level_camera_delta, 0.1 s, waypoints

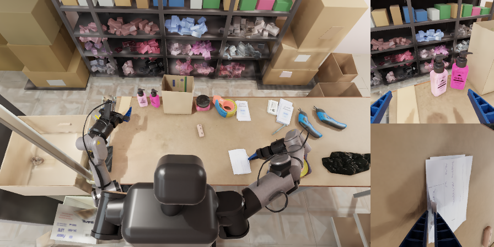R 394 1153 410, -61 79 -7, -78 -61 -9, 7. L -330 964 636, 29 24 93, 95 1 -30, 101. Camera 1176, 2 88 48, 100 -2 0

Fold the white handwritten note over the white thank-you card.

R500498500500500500514
